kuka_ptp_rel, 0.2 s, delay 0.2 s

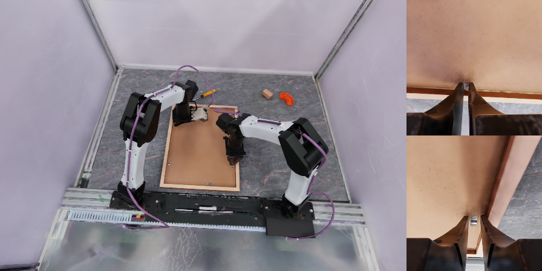R joints 43 108 66 -49 0 38, 195 -86 24, -2 0 -100, 9 -100 0, 15. L joints -23 124 91 -57 -1 60, 372 180 26, 1 1 -100, -99 -12 -1, 6. Camera -166 33 910, 48 2 -88, 6 -100 1

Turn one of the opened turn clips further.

R: GRIP(14.0)
L: PTP_REL {A1 0.68, A2 1.10, A3 1.84, A4 -0.69, A5 -0.14, A6 -8.98}
L: GRIP(0.0)
